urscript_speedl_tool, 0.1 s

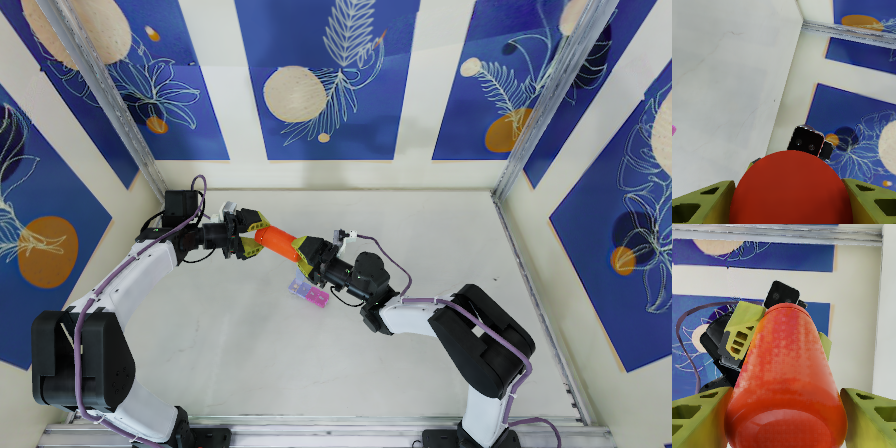R -97 627 430, -87 -10 49, -7 99 8, 52. L -175 619 474, 87 36 33, 26 -92 30, 50. Camera 860, -1 78 63, 100 1 0

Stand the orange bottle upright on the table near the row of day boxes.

speedl(in_tool([0.005, -0.003, 0.000, 0.00, 0.01, 0.05]), a=5) # right
rq_move(41) # right
speedl(in_tool([0.005, -0.002, -0.004, 0.02, 0.03, -0.03]), a=5) # left
rq_move(149) # left
